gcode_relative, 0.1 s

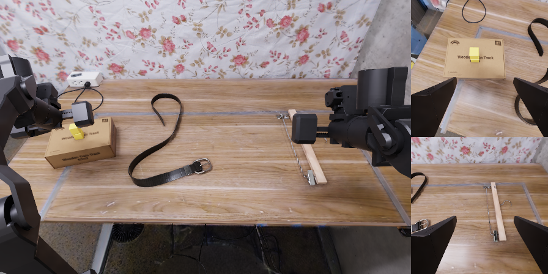R 342 -241 258, 77 0 -64, -1 -100 -2, 86. L 412 426 197, 54 15 -83, 27 -96 1, 86. Camera -45 27 636, 68 1 -73, 1 -100 -1

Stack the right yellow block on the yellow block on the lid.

T1 G91 G1 X0.0 Y0.0 Z0.0 A0.0 B0.0 C0.0 S85.9
T2 G91 G1 X-5.5 Y-3.2 Z0.9 A0.0 B-0.6 C0.2 S85.9
